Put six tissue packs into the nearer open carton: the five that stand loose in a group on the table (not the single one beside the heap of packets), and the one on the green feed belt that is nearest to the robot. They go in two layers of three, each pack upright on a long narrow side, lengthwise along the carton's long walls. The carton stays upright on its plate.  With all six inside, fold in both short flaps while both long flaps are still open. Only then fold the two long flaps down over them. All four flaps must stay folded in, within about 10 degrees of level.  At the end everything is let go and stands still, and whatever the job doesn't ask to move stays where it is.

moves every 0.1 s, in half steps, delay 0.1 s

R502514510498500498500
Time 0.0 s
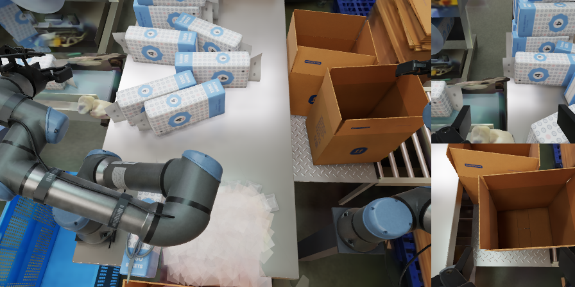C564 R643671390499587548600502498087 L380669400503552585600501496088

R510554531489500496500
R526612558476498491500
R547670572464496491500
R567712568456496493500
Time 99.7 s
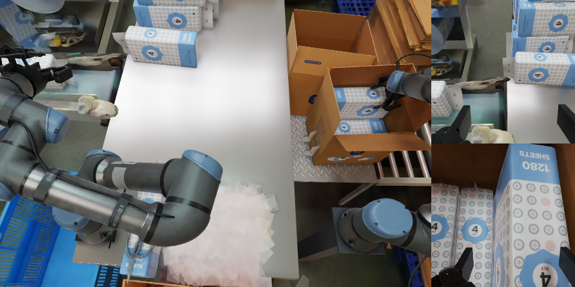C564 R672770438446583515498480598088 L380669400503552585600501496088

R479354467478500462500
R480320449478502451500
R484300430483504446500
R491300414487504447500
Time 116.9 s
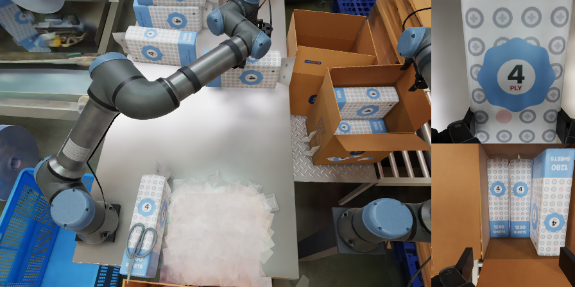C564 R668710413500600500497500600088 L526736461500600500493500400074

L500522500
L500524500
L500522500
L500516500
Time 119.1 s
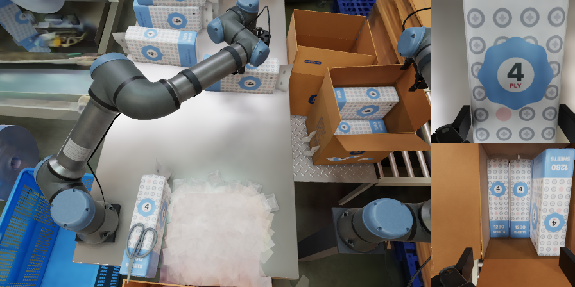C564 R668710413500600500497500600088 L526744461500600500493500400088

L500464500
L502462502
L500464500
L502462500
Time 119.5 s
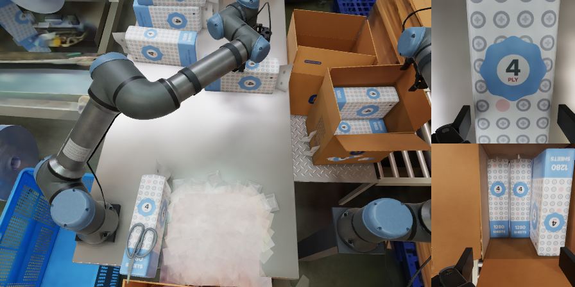C564 R668710413500600500497500600088 L526740461500600500493500400088

L500460500
L500462502
L500476502
L502488500
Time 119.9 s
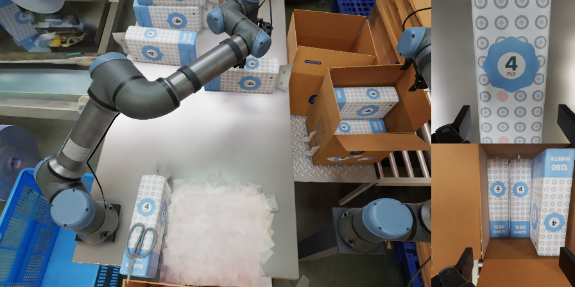C564 R668710413500600500497500600088 L526734461500600500493500400088

L500496500
L500496500
L500494500
L500494500
L500496500
hold
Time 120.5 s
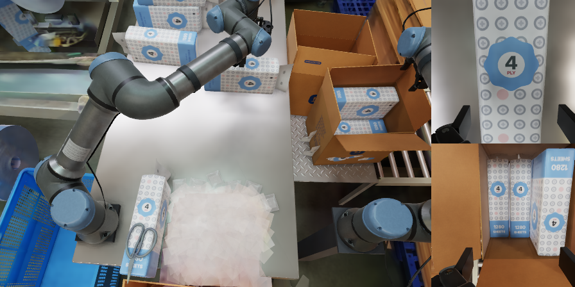C564 R668710413500600500497500600088 L526733461500600500493500400088

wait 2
L479498516
L420494561
L337488614500502500500
L259484652500504500500
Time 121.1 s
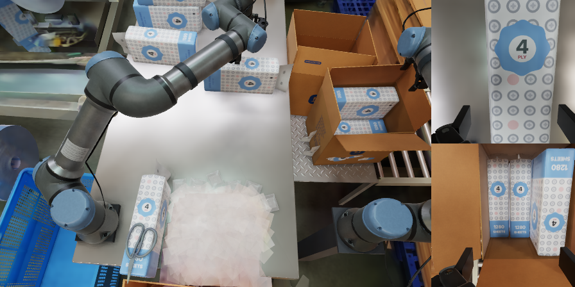C564 R668710413500600500497500600088 L517732467500600500493500400088

L327490602
L304488599500504500500
L268486596500506500500
L293488585
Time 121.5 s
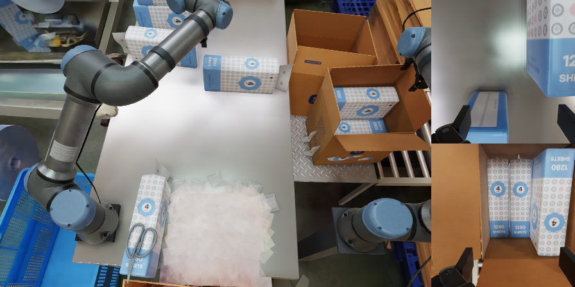C564 R668710413500600500497500600088 L480730489500600500490500400088

L316490559
L334492546498502500500
L327490545
L424494517
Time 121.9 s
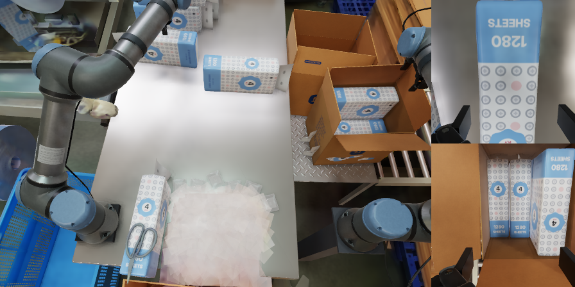C564 R668710413500600500497500600088 L443728501500600500488500401088

L482500504
hold
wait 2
R487498515
R452496555
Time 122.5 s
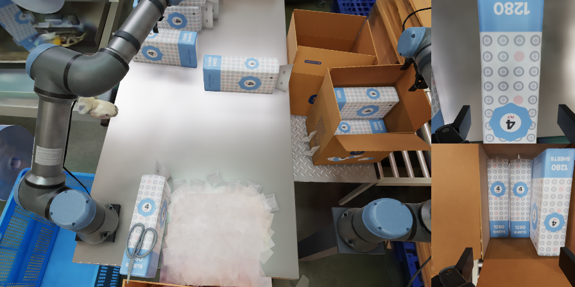C564 R668710414500600500497500600088 L437727502500600500488500401088

R395494609500502500500
R333498656500504500500
R269506679500506500500
R334508619
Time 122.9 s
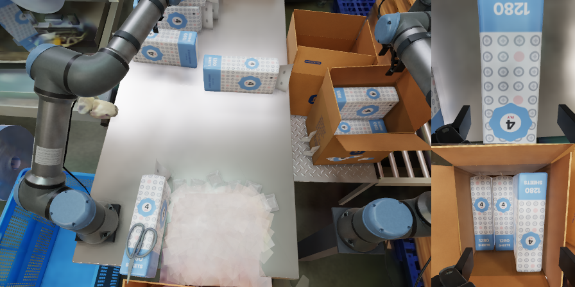C564 R647709434500600500499500600088 L437727502500600500488500401088

R298518612500504500500
R242530609500506500500
R266526594
R258536563498504500500
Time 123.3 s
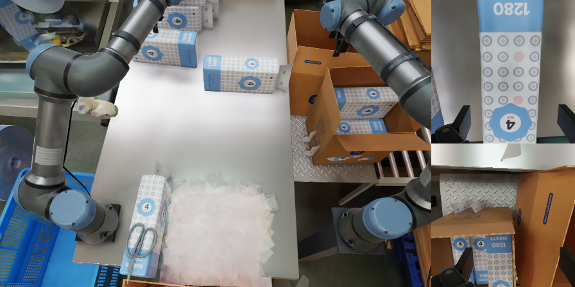C564 R605712457500600500502500600088 L438727502500600500488500401088

R223546543498504500500
R252540536
R279546506500504500500
R285548486500504500500
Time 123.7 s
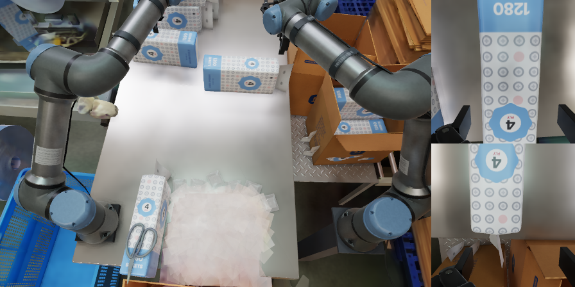C564 R562719464500600500505500600088 L438727502500600500488500401088

R246556476
R346540476
R432520487
R483506495
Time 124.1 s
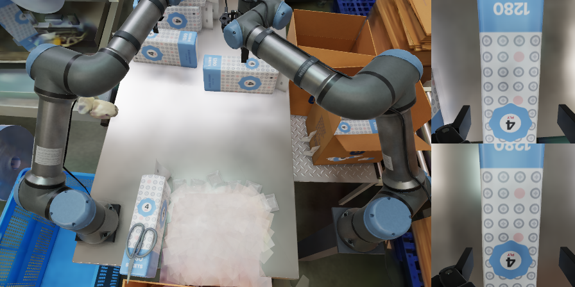C564 R527727461500600500506500600088 L438727502500600500488500401088

R500502500
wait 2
R500514500
R500526500
R502536498
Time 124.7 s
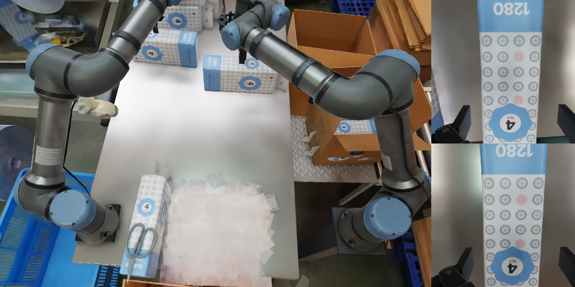C564 R526728461500600500506500600088 L438727502500600500488500401088

R502530498
R502530498
R500528500
R500536500
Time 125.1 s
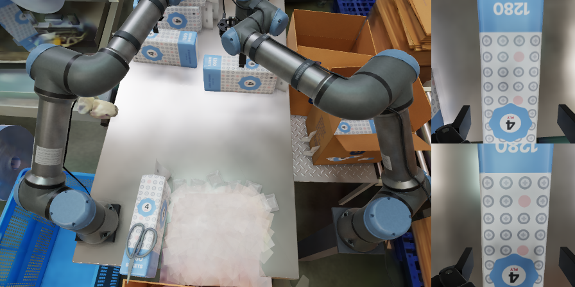C564 R526733460500600500506500600088 L438727502500600500488500401088

R500530500
R500530500
R500528500
R500530500
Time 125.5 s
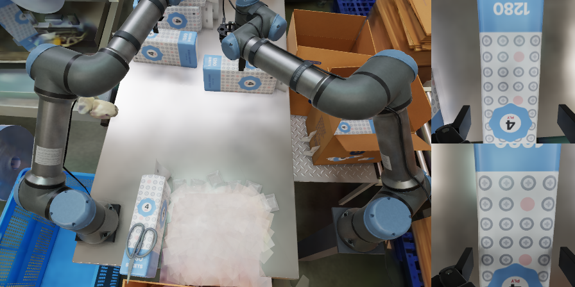C564 R526738461500600500506500600088 L438727502500600500488500401088

R500526500
R500522500
R500518500
R502514498
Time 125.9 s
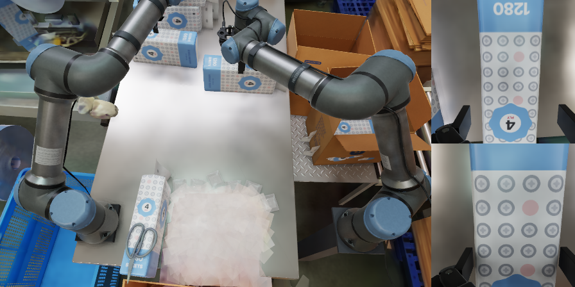C564 R526743461500600500506500600088 L438727502500600500488500401088

R502510498
R502506500
R500500500500502500460
R500500500500502500460
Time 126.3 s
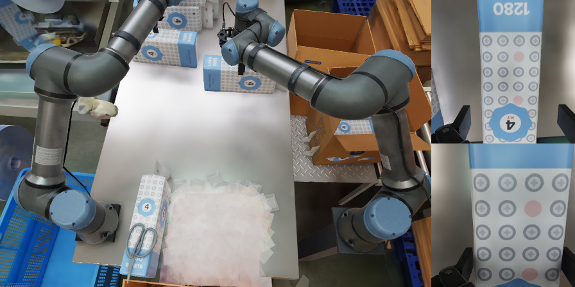C564 R526744460500600500506500600087 L438727502500600500488500401088

R500500500500502500460
R500502500500500500460
R500502500500500500460
R500502498500500500460
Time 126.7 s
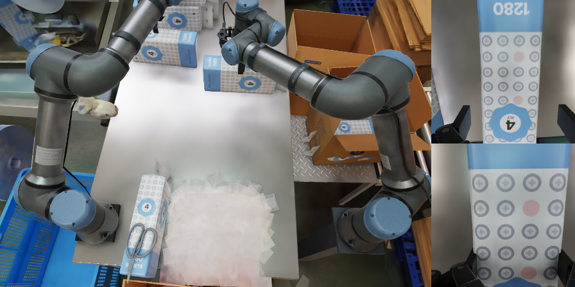C564 R526744461500600500507500600075 L438727502500600500488500401088

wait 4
R500490498
R500478498
R500474498
R498466502
R498464500
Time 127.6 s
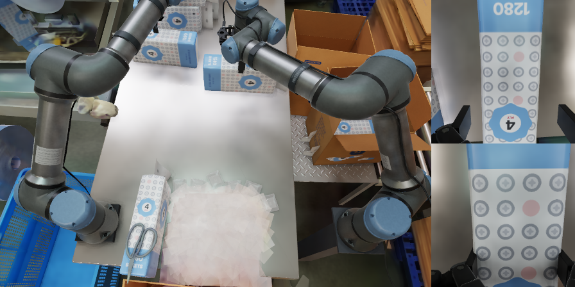C564 R526741460500600500507500600074 L438727502500600500488500401088

R498466500
R500478500
R500488500
R500492500
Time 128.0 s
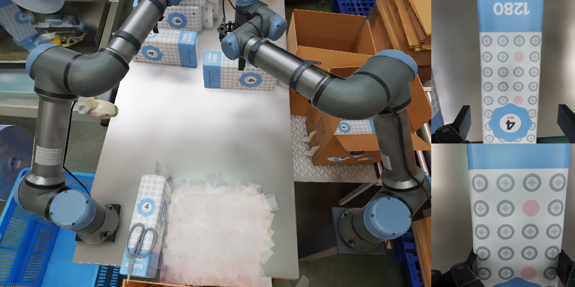C564 R526738460500600500507500600074 L438727502500600500488500401088

R500494500
R500496500
R500496500
R500496500
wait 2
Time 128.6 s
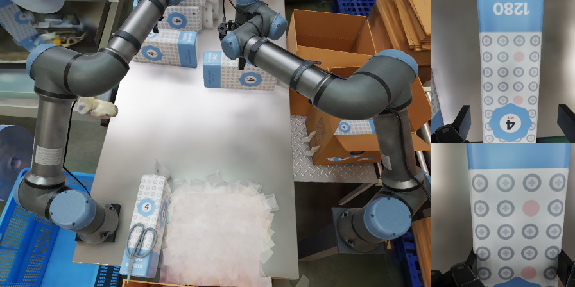C564 R526737460500600500507500600074 L438727502500600500488500401088

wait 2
R535472499498500498490
R620406486494498499490
R724332459490496500490
R676370463494496499490
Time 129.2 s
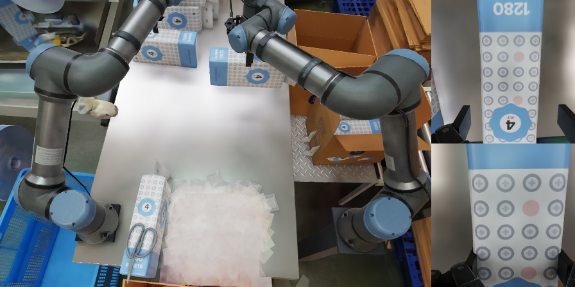C564 R539727459500600498506502600074 L438727502500600500488500401088

R690366439492496500490
R686378422492496502490
R663394430492498502490
R588444452
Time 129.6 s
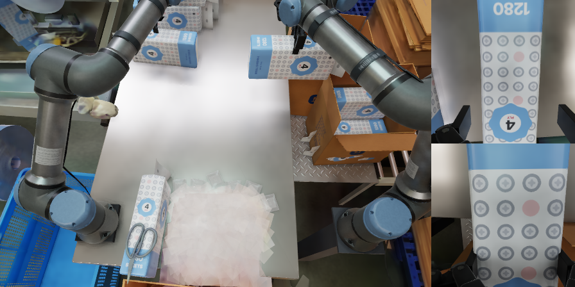C564 R575701447500600493504507600074 L438727502500600500488500401088

R529484482
R524486487
hold
hold
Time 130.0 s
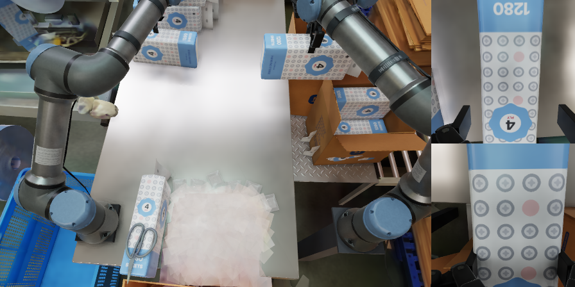C564 R583696443500600492504508600074 L438727502500600500488500401088

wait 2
R527502501498498500490
R598502499496498499490
R691502488493496497490
R767500467491496498490
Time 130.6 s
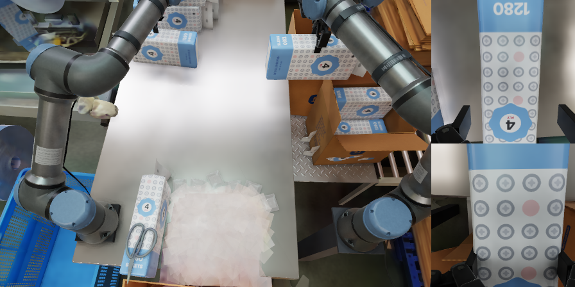C564 R593697443500600490503510599074 L438727502500600500488500401088

R803500435489494498490
R698500448492496500490
R687500428492496500490
R682502412490496502490
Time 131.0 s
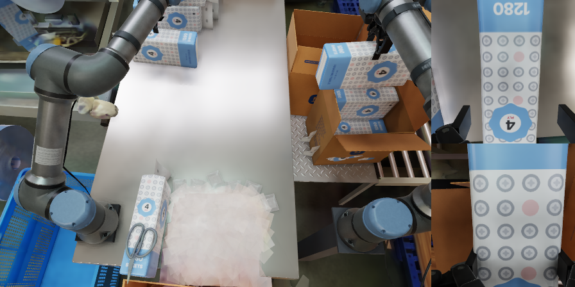C564 R638697434502599485500515599074 L438727502500600500488500401088

R714502386488498502490
R629500419493498504490
R557500460
R514500489
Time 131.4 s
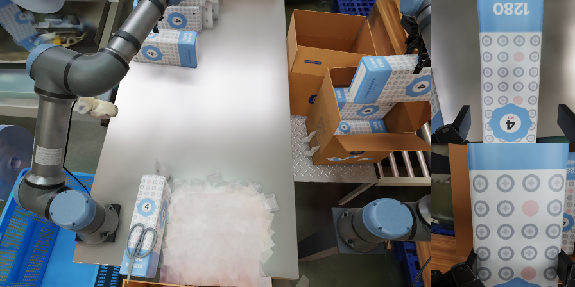C564 R667697419501598479498521598074 L438727502500600500488500401088

hold
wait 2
R500516502
R502560508
R503620514
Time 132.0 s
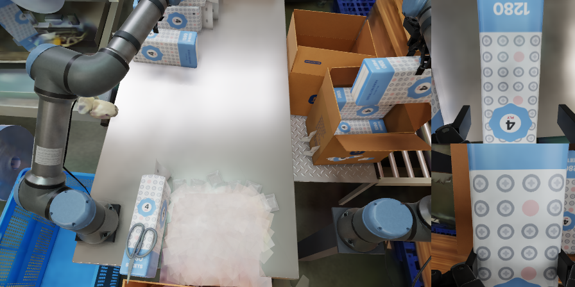C564 R668699418500598479498521598074 L438727502500600500488500401088

R504672509
R505698497
R504702479
R503686465
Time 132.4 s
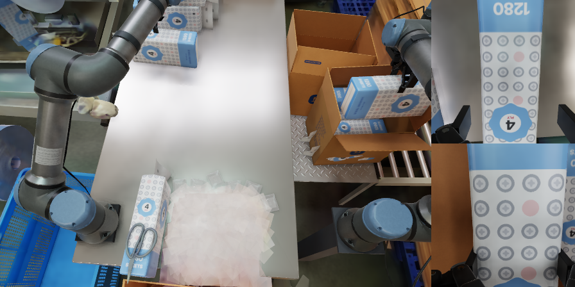C564 R669729419500598479498521598074 L438727502500600500488500401088

R502648459
R502596467
R501542484
R501512496
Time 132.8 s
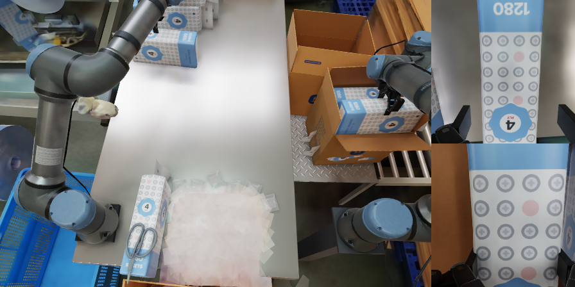C564 R669753412500598479498521598074 L438727502500600500488500401088

hold
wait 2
R500512500
R500524498
R501534496
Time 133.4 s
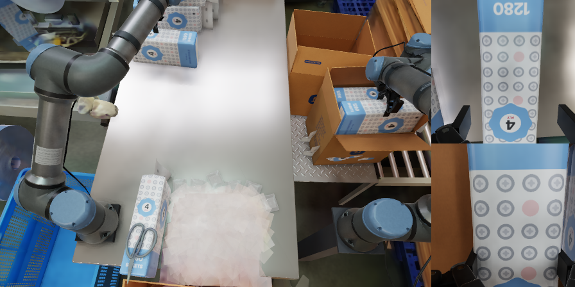C564 R669755412500598479498521598074 L438727502500600500488500401088

R501534496
R501532496
R499532496
R499534496
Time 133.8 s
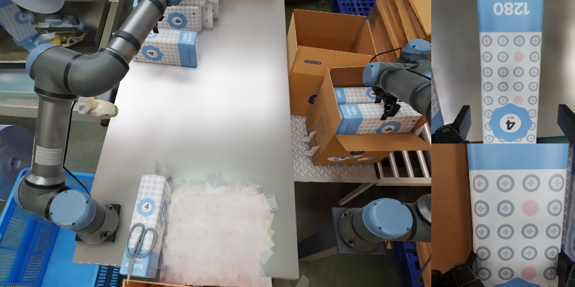C564 R669761412500598479498521598074 L438727502500600500488500401088

R499532496
R499532494
R499532494
R501534494
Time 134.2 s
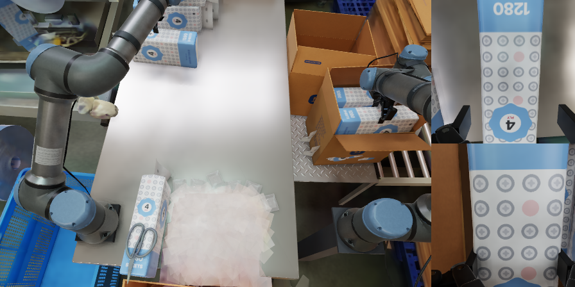C564 R669767411500598479498521598074 L438727502500600500488500401088

R501532496
R501532496
R499534496
R499534494
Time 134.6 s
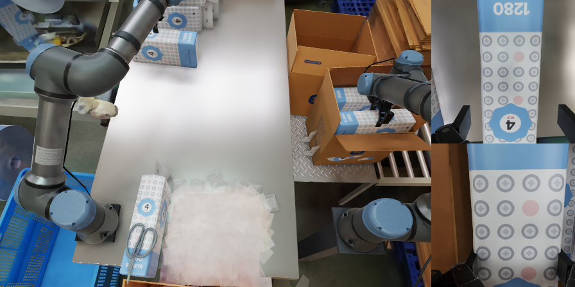C564 R669772410500598479498521598074 L438727502500600500488500401088

R499534494
R499528494
R499522494
R499518496
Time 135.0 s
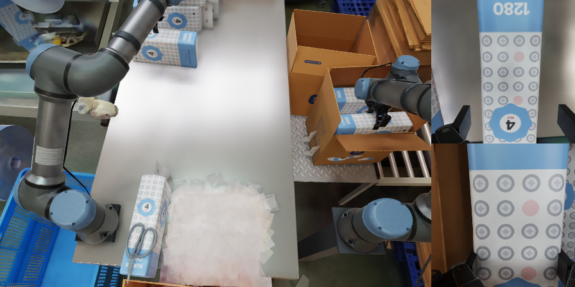C564 R669778410500598480498520598074 L438727502500600500488500401088

R499518496
R499514496
R499508496
R499504496498500500514
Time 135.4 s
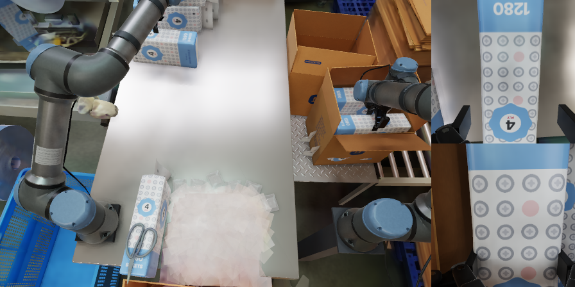C564 R669780410501598480498520598074 L438727502500600500488500401088

R499504496498500500514
R499502496500500500514
R500502498500500500509
hold
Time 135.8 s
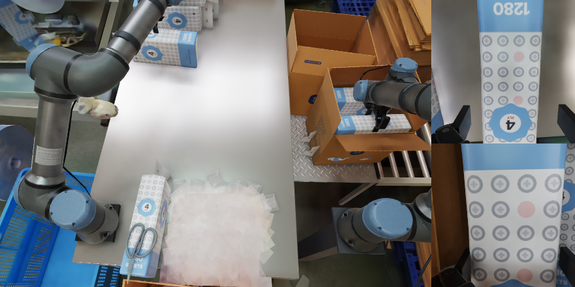C564 R669780409500598479498521598088 L438727502500600500488500401088

hold
hold
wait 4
R498488502
R499476506
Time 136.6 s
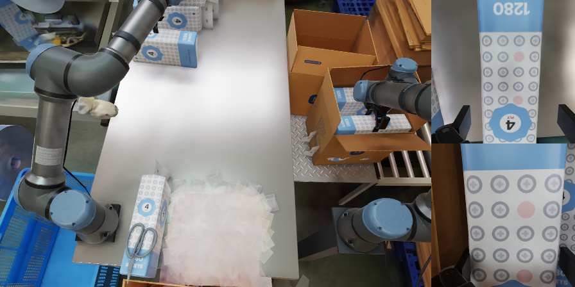C564 R669780409500598479498521598088 L438727502500600500488500401088

R499470506
R500470508
R500470508
R500470510
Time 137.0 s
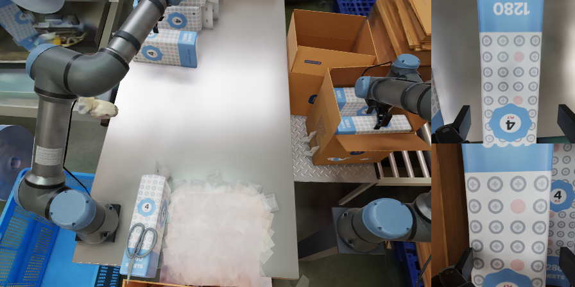C564 R669776411501598479498521598088 L438727502500600500488500401088

R498472513
R499474516
R498476519
R498486513
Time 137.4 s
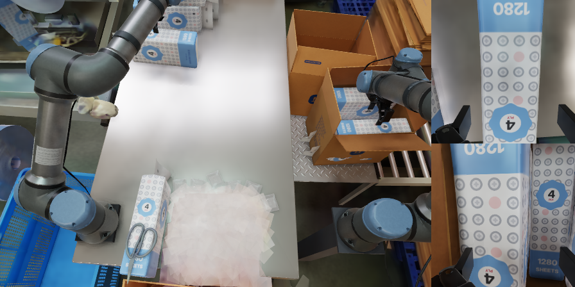C564 R669771413501598479498521598088 L438727502500600500488500401088

R499492504
hold
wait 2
R500466512504500499500
R499382537512500500500
